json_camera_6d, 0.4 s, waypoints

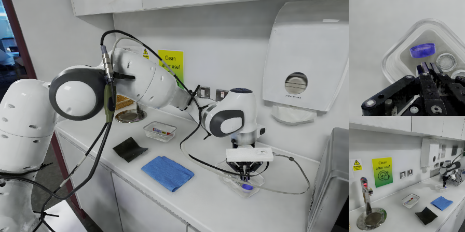R 264 230 729, 17 91 38, -96 7 28, 8. Camera 574, -2 -90 -43
{"arm": {"position": [0.264, 0.230, 0.729], "rotation": [-0.224, 0.410, -0.884, -0.959, 0.069, 0.275], "gripper": 0.008}}

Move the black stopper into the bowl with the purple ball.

{"arm": {"position": [0.274, 0.248, 0.740], "rotation": [-0.225, 0.419, -0.880, -0.956, 0.081, 0.282], "gripper": 0.000}}
